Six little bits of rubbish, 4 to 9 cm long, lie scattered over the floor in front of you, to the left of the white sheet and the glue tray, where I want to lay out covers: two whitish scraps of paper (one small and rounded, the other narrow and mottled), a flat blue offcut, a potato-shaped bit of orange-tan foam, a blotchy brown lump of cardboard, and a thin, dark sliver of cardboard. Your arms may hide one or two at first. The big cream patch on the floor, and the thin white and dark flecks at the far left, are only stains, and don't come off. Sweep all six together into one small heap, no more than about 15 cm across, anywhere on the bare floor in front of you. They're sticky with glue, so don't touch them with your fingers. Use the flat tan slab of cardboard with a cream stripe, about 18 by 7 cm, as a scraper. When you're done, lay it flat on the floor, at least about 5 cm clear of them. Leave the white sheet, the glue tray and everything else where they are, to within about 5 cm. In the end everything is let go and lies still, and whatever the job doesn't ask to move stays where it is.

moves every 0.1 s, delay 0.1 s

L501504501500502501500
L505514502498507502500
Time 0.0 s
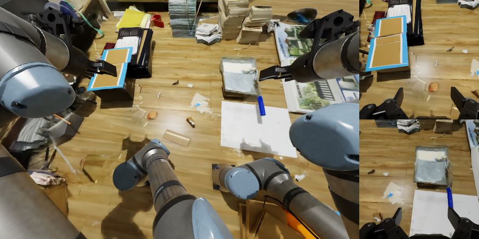C569 R586590324505588547600498494088 L428589332502589546600500495087

L512530505496514504500
L521550506494524507500
L531570507492534510500
L542589504490543512500
L553605499488552515500
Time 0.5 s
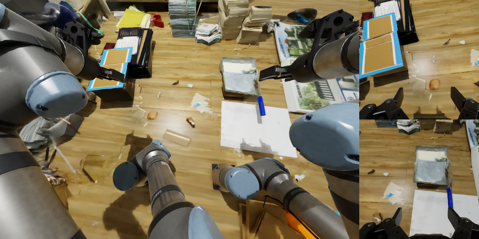C569 R586590324505588547600498494088 L434602334506591541596506473087

L563618490487559516500
L551594489490547513500
L556599479490551513500
L559604468490554513500
L565613455489561514500
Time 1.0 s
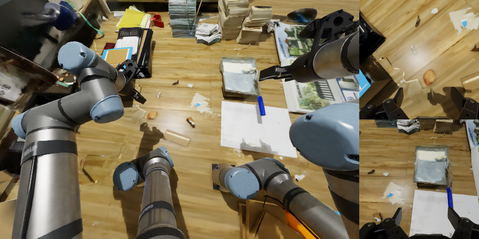C569 R586590324505588547600498494088 L450633331510596525567513427087

L552590461491549511500
L551591451491552511500
L548589442491553511500
L546590433491555512500
L541586428491555511500
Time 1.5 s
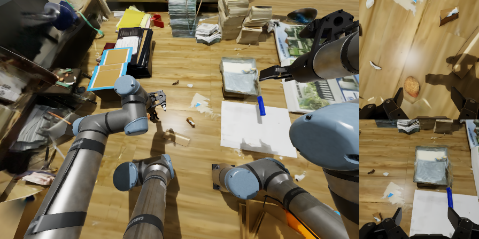C569 R586590324505588547600498494088 L467662316508599510515509402087

L534576430492550510500
L525562438493542508500
L517545452494531506500
L510529468496520504500
L505517481498512502500
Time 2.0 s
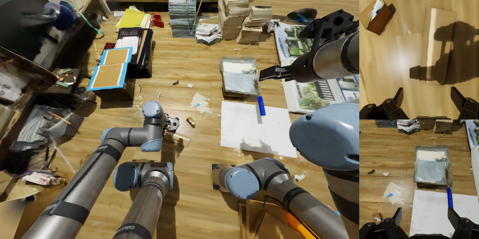C569 R586590324505588547600498494088 L475681298501600501470501405087

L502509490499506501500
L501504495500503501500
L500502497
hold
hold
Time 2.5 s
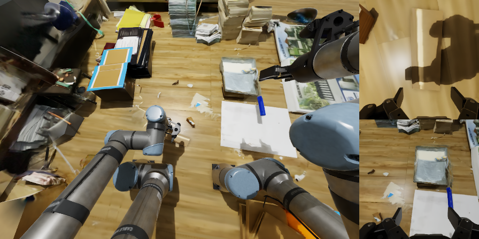C569 R586590324505588547600498494088 L476683296500600500465500406087

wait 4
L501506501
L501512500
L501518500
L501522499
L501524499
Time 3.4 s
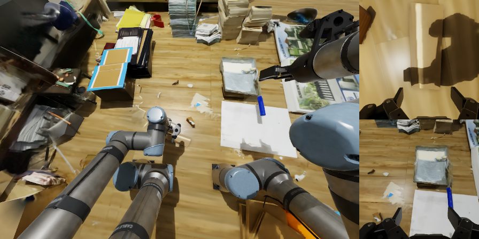C569 R586590324505588547600498494088 L476686296500600501465500406087

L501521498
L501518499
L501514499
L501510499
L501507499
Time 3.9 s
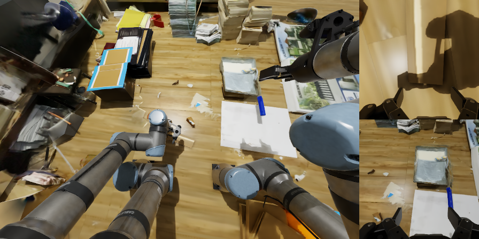C569 R586590324505588547600498494088 L476692296500600501465500406087

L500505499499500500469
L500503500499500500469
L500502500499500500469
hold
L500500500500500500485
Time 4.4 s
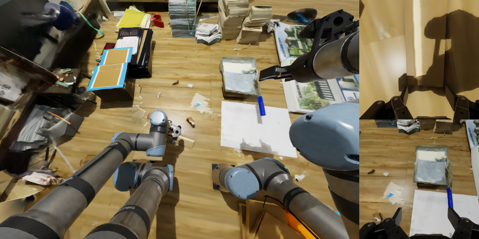C569 R586590324505588547600498494088 L476693295500600500465500406057

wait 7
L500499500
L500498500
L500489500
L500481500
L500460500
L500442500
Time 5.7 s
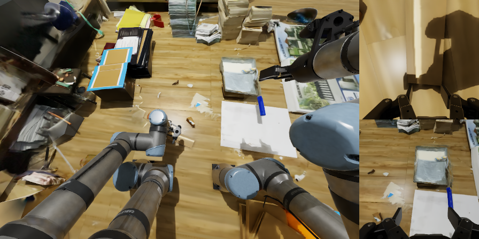C569 R586590324505588547600498494088 L476689296500600500465500406056

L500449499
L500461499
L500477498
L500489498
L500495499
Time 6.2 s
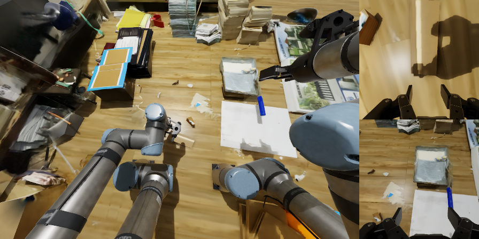C569 R586590324505588547600498494088 L476677296500600500465500406056

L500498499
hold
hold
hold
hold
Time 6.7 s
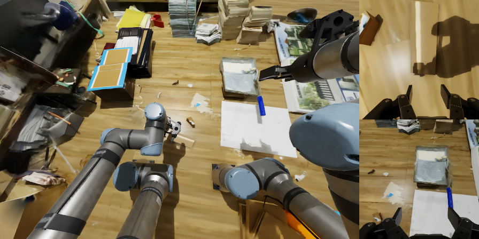C569 R586590324505588547600498494088 L476676295500600500465500406056

L503504499500500500531
L506506499500500500531
L508508498500500500531
L510509497500501500531
L510509497500501500516
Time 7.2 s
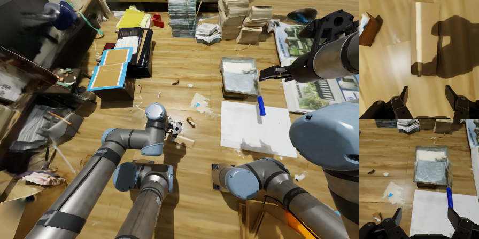C569 R586590324505588547600498494088 L478678295500600500465500406087

L509509497
L508508497
L508508497
L507507497
L506506497
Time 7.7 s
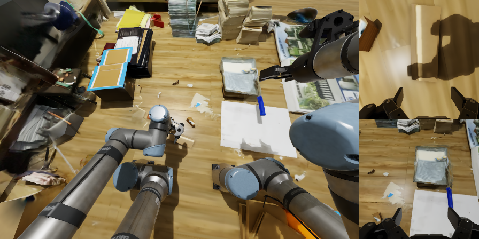C569 R586590324505588547600498494088 L480680295500600500465500406088

L506506498
L505505498
L504505498
L504504498
L504504498
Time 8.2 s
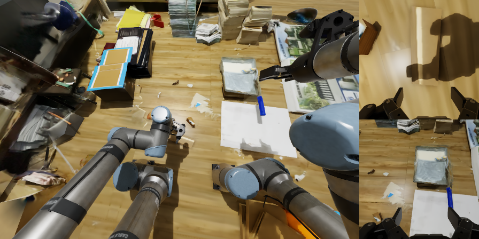C569 R586590324505588547600498494088 L482681294500600500465500406088

L503504498
L503504498
L503504498
L503504498
L503504498
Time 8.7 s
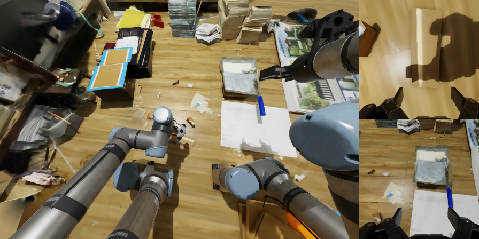C569 R586590324505588547600498494088 L483682294500600500465500406088

L503504498
L503504498
L503504498
L503503499
L502502499
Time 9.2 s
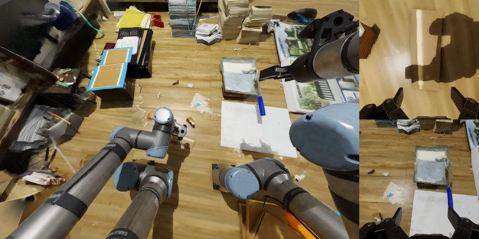C569 R586590324505588547600498494088 L484683294500600500465500406088

L501502499
hold
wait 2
L500507499
L500512500
L500518500
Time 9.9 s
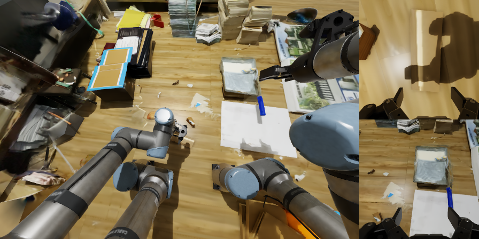C569 R586590324505588547600498494088 L484684293500600500465500406088

L499521500500501500500
L499523500
L499521500
L499517500
L499513500
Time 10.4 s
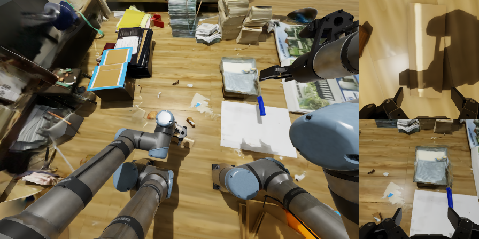C569 R586590324505588547600498494088 L484690293500600500464500407088

L500509500
L500506501
L500504501500500500469
L500502501500500500469
L500501500500500500469
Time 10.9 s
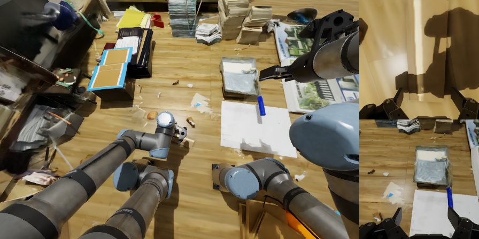C569 R586590324505588547600498494088 L484693293500600500464500407087

hold
L500500500500500500484
L500500500500500500491
L500500500500500500491
L500500500500500500491
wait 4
L500499500
L500498500
L500489500
L500480500
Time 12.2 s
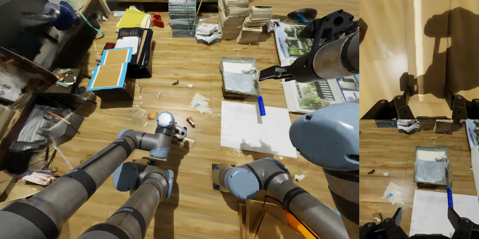C569 R586590324505588547600498494088 L484693293500600500464500407065

L500459501
L500440501
L500447501
L500459501
L500475500
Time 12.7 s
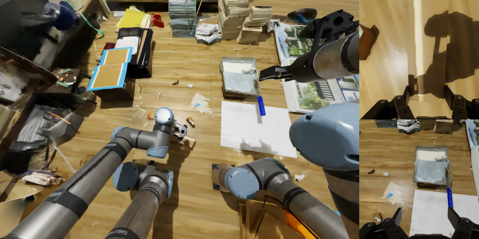C569 R586590324505588547600498494088 L484680293500600500464500407065

L500487500
L500493501
L500496501
L500497501
hold
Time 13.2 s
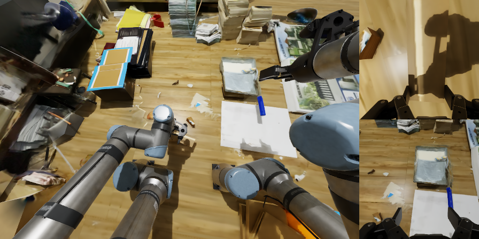C569 R586590324505588547600498494088 L484677293500600500464500407065

hold
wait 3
L500501504500502500490
L501499514500507500490
L502497528500514500490
L503496545500522500490
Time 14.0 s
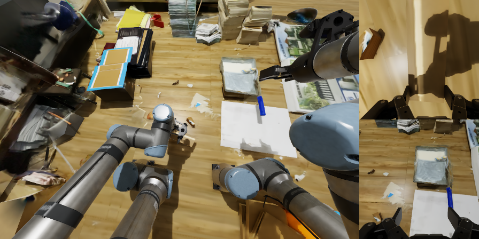C569 R586590324505588547600498494088 L484676295500600500461500408065

L504496560500529500490
L504499571500534501490
L504502576501536501490
L503506575501535501490
L502508567501532501490
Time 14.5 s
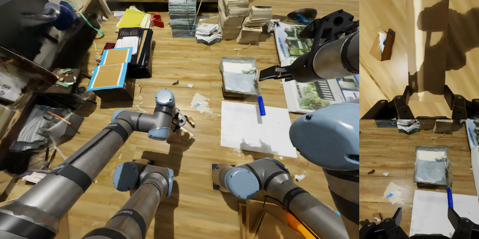C569 R586590324505588547600498494088 L485676314499600501434500425065

L501508552500525501490
L501507535500516500490
L500504521500510500490
L500503511500505500490
L500501505
